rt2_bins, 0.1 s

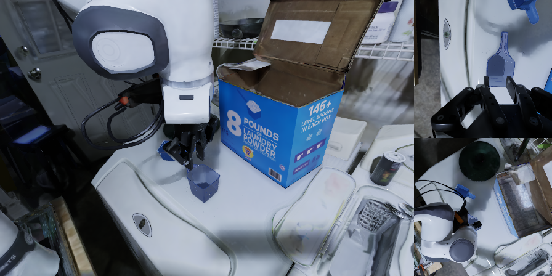R 407 -172 135, 5 16 -99, 99 9 6, 35. Camera 200 -471 436, 53 63 -56, 73 -68 -8

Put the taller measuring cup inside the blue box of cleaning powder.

0 127 128 120 128 128 128 153
